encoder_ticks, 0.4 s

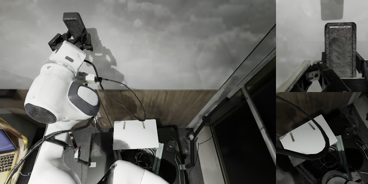R joints -25 -56 41 -144 -5 181 37, 483 218 714, 100 -2 -8, 2 100 0, 51. Camera -2 6 1054, 54 -1 -84, -2 -100 0
1764,1414,2515,405,1994,4102,2466,51

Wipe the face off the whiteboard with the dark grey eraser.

1962,1445,2420,284,1991,3959,2390,11
